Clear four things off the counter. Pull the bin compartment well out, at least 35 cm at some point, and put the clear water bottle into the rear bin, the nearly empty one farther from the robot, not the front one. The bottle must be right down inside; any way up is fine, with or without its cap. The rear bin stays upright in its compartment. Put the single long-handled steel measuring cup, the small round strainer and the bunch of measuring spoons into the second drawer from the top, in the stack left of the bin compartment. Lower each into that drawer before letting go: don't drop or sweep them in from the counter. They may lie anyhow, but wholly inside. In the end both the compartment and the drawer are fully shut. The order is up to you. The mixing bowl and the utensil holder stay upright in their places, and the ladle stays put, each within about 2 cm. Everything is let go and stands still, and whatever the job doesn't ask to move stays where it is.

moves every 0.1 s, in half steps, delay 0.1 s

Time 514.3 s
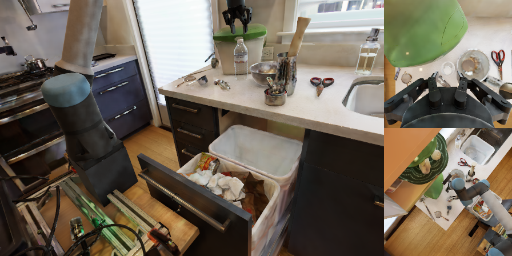C531 R553537514514597517575501434050

R502520504
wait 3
R500508502
R502516502
R502518502
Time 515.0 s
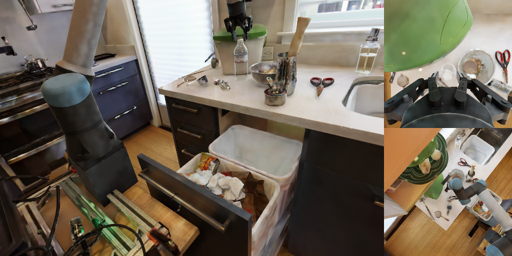C531 R554543515514597517575501434050

R502514502
R502508502500500500460
R500506502500500500460
R500502500500500500460
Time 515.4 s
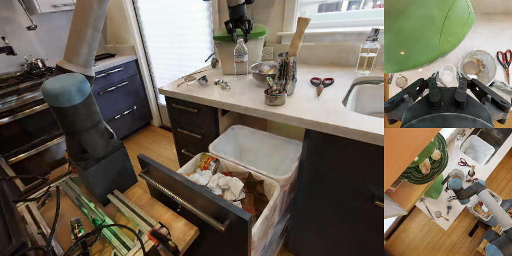C531 R554545515514597517575501434041

R500502500500500500466
R500500500500500500472
R500500500500500500472
R498498500500500500472
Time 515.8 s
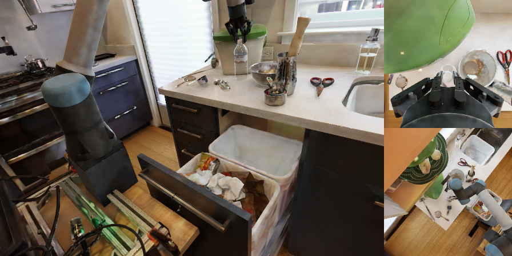C531 R554545516514597517575501434028

R498494498
R494482496
R490472494
R488464494
R488462494
R488462494
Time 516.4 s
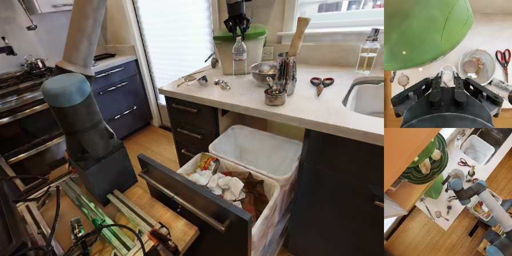C531 R552542515514598517575501434027

R490460494
R490458494
R490458494
R492468496
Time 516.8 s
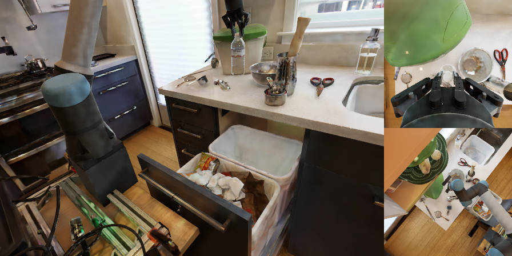C531 R550537514514598517575501434027

R498480500
R500488500
R500488500
R500490500
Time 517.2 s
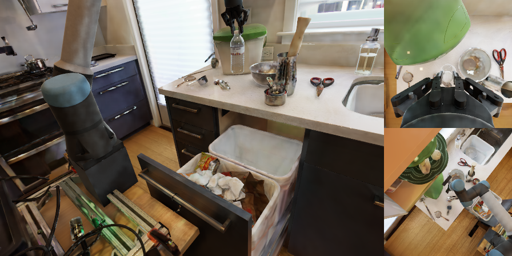C531 R550535513514598517575501434027

R500490500
R500492500
R500494500
hold
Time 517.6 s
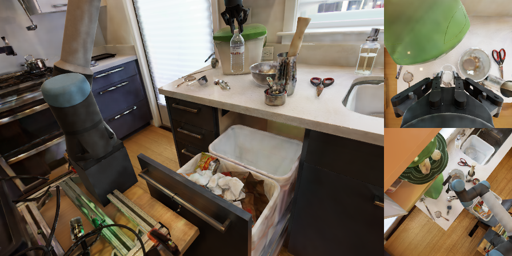C531 R550534513514598517575501434027

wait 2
R500498492
R493494470
R483492437498502500490
R472490399
R461492371496502500490
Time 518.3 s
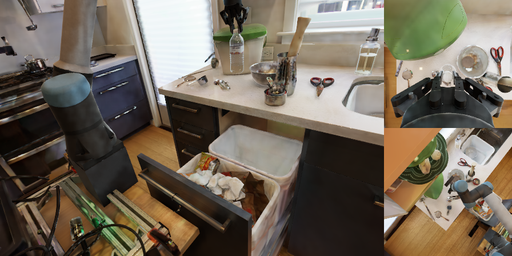C531 R547532506514598517575500434027

R444496350
R425504337496502502490
R407516330
R391526332496502502490
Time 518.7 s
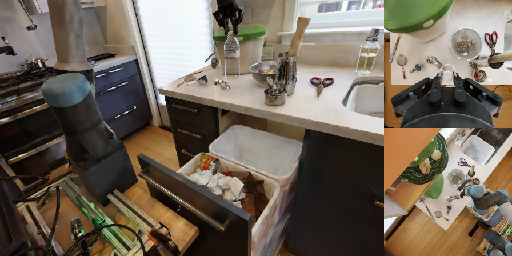C531 R536531480514598514575499434027

R377540341
R368550353498502502490
R364562367498502504490
R365570387
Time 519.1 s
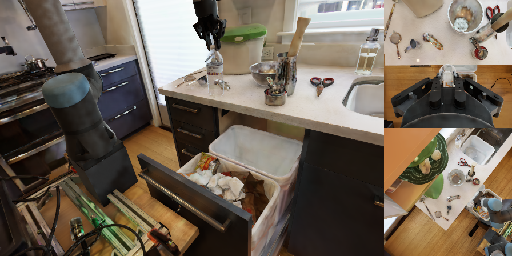C531 R514538452513598513574499433027

R374574407
R387572429498502502490
R406564446
R428552461
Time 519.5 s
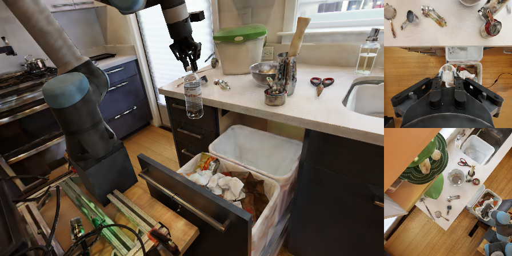C531 R492550436512599512574499433027

R457534476
R482518489
R494508496
R498506498
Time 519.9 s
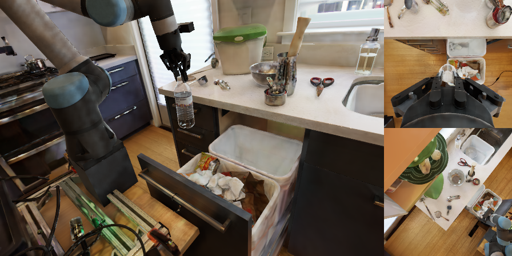C531 R484555432512599511574499432027

R498504500
R498504500
R498506498
R500504498
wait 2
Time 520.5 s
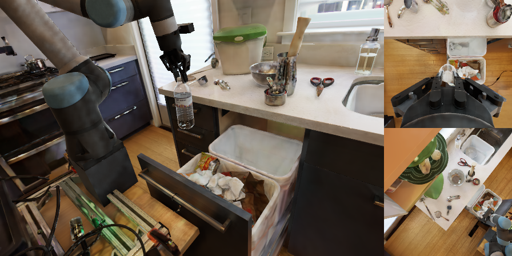C531 R484556432512599511574499432027

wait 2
R504502502
R518508503502500500490
R540516504504500498490
R562526507506500496490
R580538509506500496490
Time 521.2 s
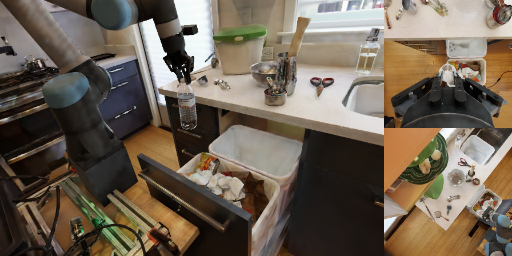C531 R488558432512598513573500432027

R592552508508500494490
R602566508510500494490
R606580508510500492490
R608592506510500492490
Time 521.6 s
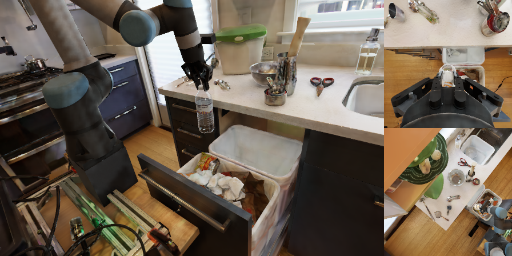C531 R505569434515597518573501432027

R604606504510500490490
R598618502512498490490
R586628502512498490490
R572634499512498490490
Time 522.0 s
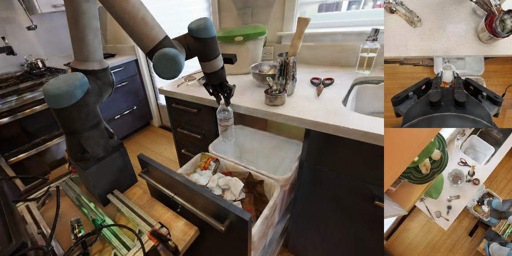C531 R523588435521595524574501433027

R556638500512500490490
R542636498510498492490
R526632499510498492490
R514622499508498492490
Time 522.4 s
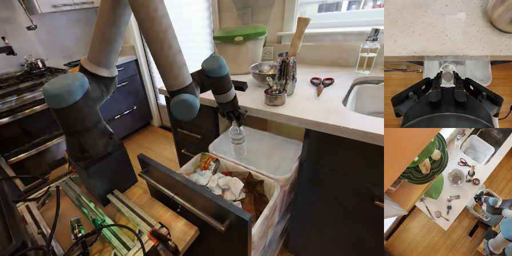C531 R532613435526591531575501433027

R502610500508500492490
R496594500506500494490
R492576500506500494490
R492558500504498496490
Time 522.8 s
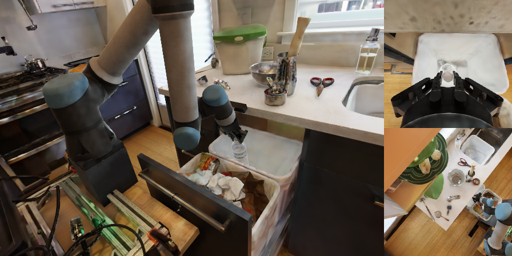C531 R533632435530589535575501434027

R494534500
R498516500
hold
hold
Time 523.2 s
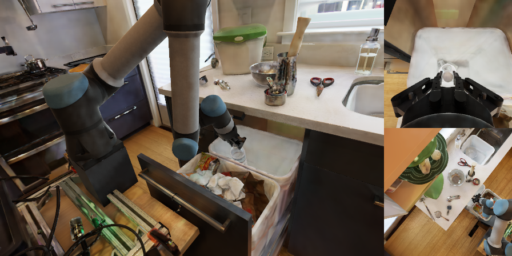C531 R531638435531588537575501434027

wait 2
R502512502
R504522504
R506532506498500502490
R506532508
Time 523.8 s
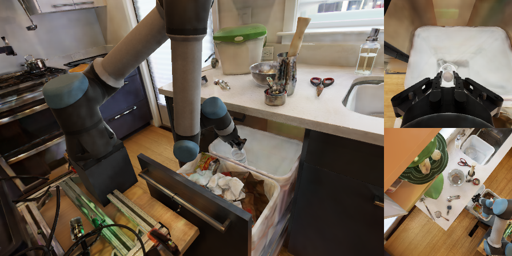C531 R532641435531588536575500434027

R506532510496500502490
R504532510
R504532510496500502490
R504532510496500504490
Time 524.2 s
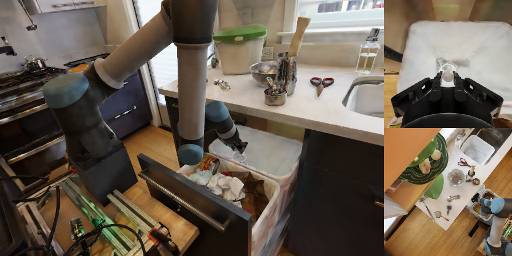C531 R533646437530589535575500434027

R506532510494500504490
R506532512494500504490
R506532512494500504490
R504532512496500506490
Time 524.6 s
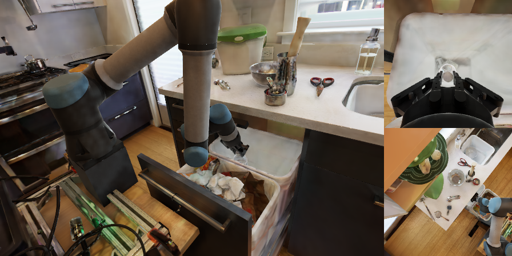C531 R535652438529590532575500434027

R504528510496500506490
R504528510496500504490
R504528512494498504490
R504532512494498504490
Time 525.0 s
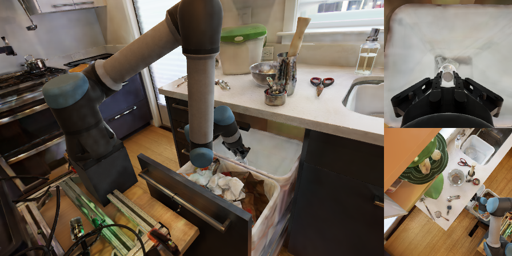C531 R536657440526592529575500434027

R506532512494500506490
R506534510494500504490
R504528510496500504490
R502530508496500504490
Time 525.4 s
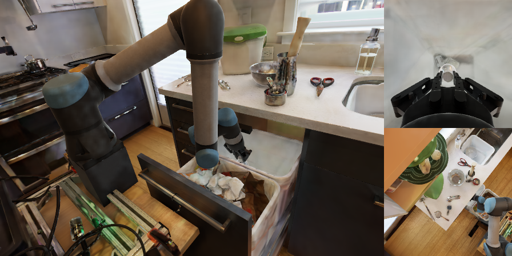C531 R538663441523594526575500434027

R500530508494500506490
R500534506492500506490
R500534506492498506490
R500528504494500506490
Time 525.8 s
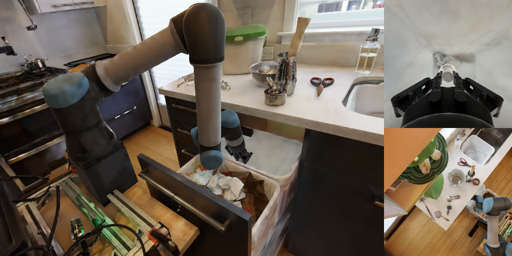C531 R538668442521595523575500434027

R500528504494500506490
R498528504494500506490
R500534506494498506490
R500534506494500506490
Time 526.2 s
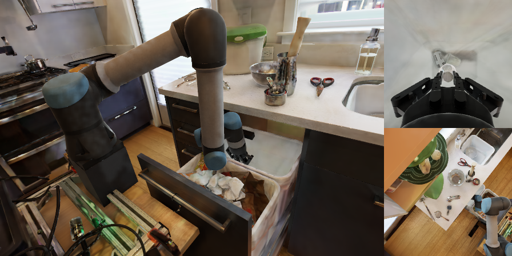C531 R539673442517597520575500434027

R500528506494500504490
R496526502494500504490
R494528500492498506490
R494534498492500508490
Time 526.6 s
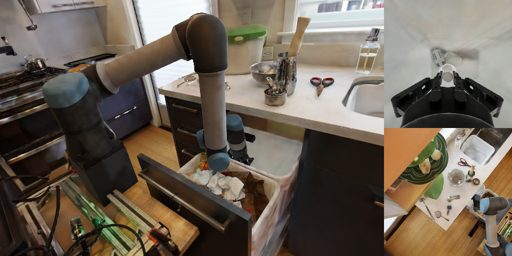C531 R539678443514598516575500434027

R494536498492500508490
R494528498494500506490
R494522500494498504490
R496520500494500504490
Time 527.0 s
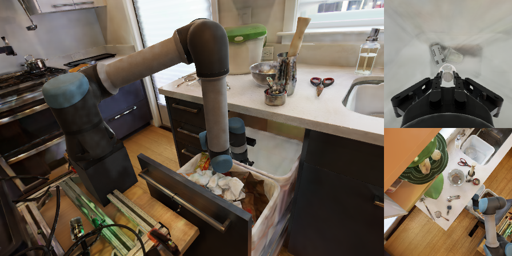C531 R538684442510599512575500434027

R496518500496500504490
R496516500496500504490
R496508502
R496506502
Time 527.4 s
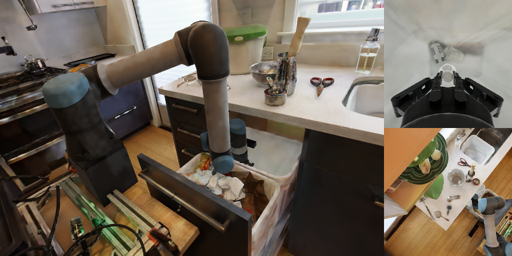C531 R538686442508599510575500434027

R496502502500500500519
R498502502500500500519
R498500502500500500519
R496502500500500502513
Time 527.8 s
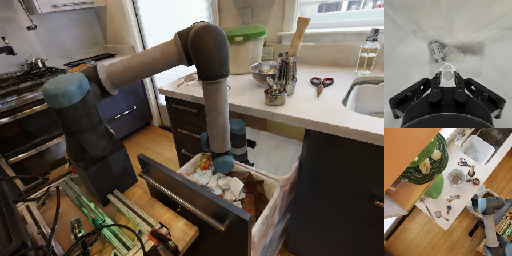C531 R538687442508599509575500434039

R498496500
R500490500502500498500
R502478502504500496500
R502470502506500494500
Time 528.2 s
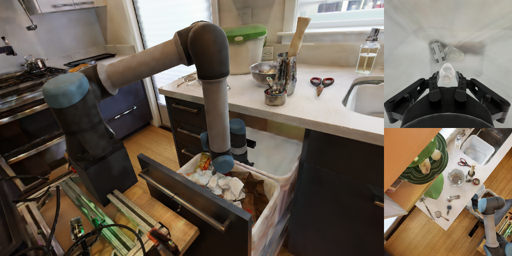C531 R537686442508599510575500434046

R506462500506500494500
R506460500506500494500
R508466500506500494500
R506466500506500494500
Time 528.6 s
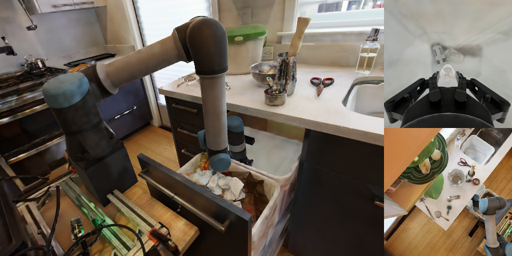C531 R537681443511599513575500434046

R506466496508500492500
R506460496508500492500
R506460496510500492500
R508464498508500494500
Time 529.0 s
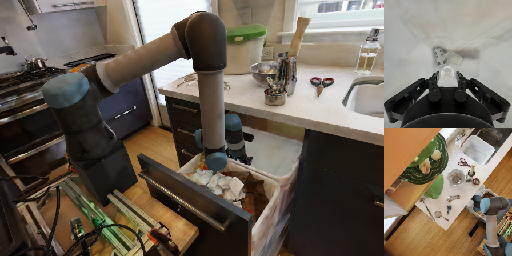C531 R537676443515597518575500434046

R506464498508500494500
R506464498508502492500
R506460498508502492500
R506460496508502492500
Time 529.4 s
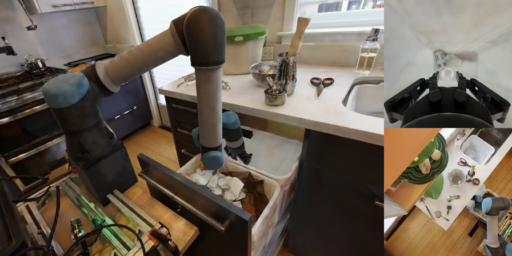C531 R537670443519596522575501434046

R506464496506500494500
R502466494506500494500
R500466492506500494500
R498462488508500492500
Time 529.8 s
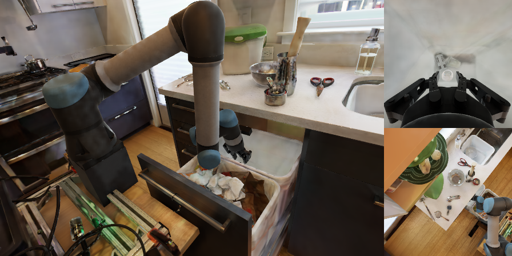C531 R537665442522594526575501434046

R497462486508500492500
R497462486506500494500
R500470490504500496500
R500470490504500494500
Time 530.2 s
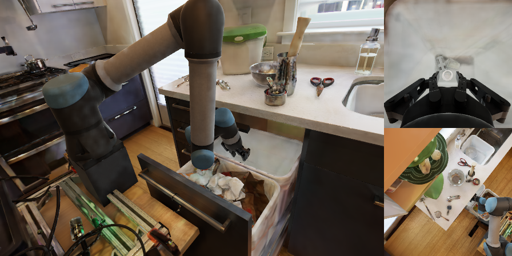C531 R535659441525592530575501434046

R500468490506500494500
R498462488508502494500
R498462488508502494500
R495464486506502494500
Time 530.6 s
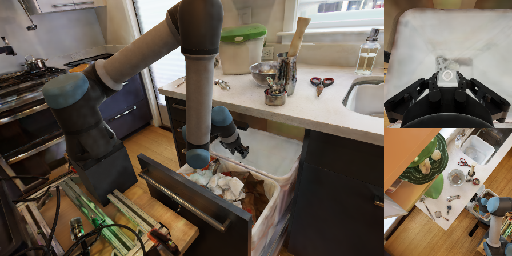C531 R534654439528590533575501434046

R498470488504500494500
R502480492
R504490496
R504494498
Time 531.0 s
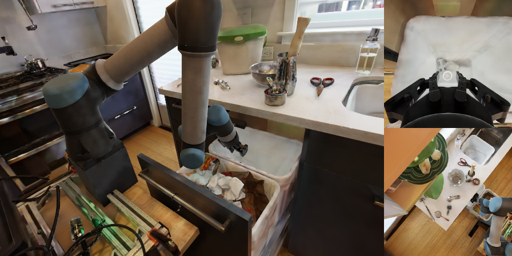C531 R533650438530589535575500434046

R504494498
R504494498
R504494498
R502496498
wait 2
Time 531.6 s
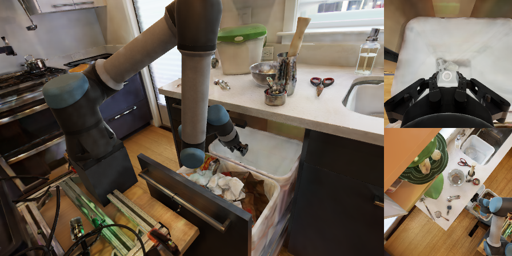C531 R534650438531588535575500434046

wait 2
R504494492
R513476473500502502500
R522450443500506504500
R526422413500508506500
R523400387502512506500
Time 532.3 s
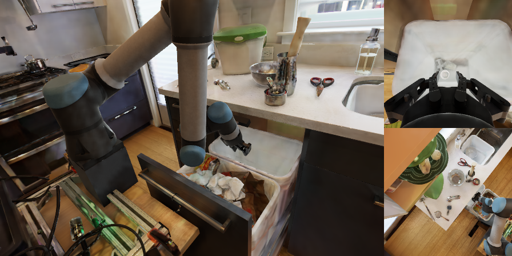C531 R536644431530589535574501432046

R515382365502512506500
R500368352504516506500
R478360345504516508500
R454358350506518508500
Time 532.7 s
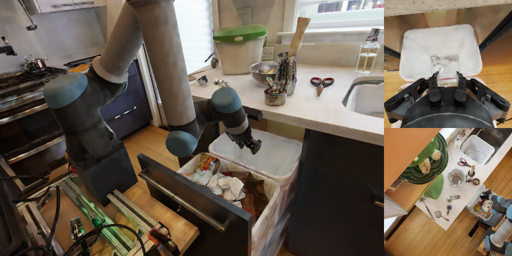C531 R538622407529589534568505427046

R432360359508518506500
R415368375510520504500
R402380396510520502500
R397396420510518502500
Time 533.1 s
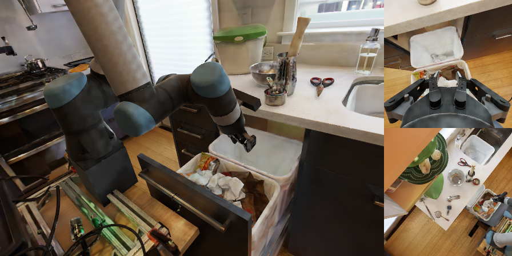C531 R525597382530589535558512419046

R400412442510516500500
R406428460508516500500
R419444475508516500500
R433460487506512500500
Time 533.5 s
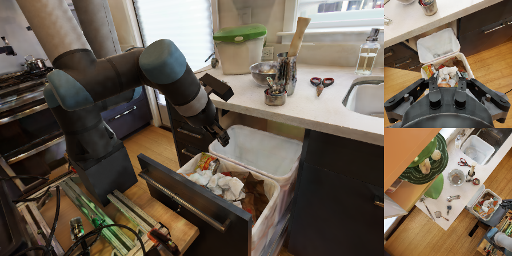C531 R508581372534587536549517414046

R452474496506510498500
R470486499504506498500
R488494500
hold
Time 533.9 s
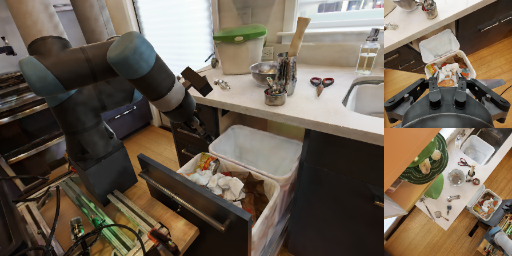C531 R500576370538585537544519412046

hold
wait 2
R483520485506510512500
R438562446524538537500
R374610413545572568500
